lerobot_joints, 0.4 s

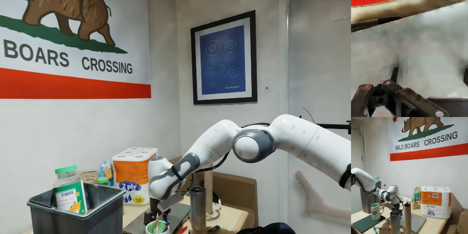R joints 3 60 -1 -70 -3 135 9, 766 24 23, 7 -5 -100, 11 99 -4, 89. Camera 128 694 601, 61 -79 -5, -80 -61 -3
{"j1.pos": 3.1, "j2.pos": 60.4, "j3.pos": -1.1, "j4.pos": -70.5, "j5.pos": -3.5, "j6.pos": 135.2, "j7.pos": 9.1, "grip.pos": 100}

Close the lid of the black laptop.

{"j1.pos": 1.4, "j2.pos": 52.5, "j3.pos": 0.8, "j4.pos": -74.8, "j5.pos": -1.9, "j6.pos": 131.0, "j7.pos": 6.5, "grip.pos": 100}
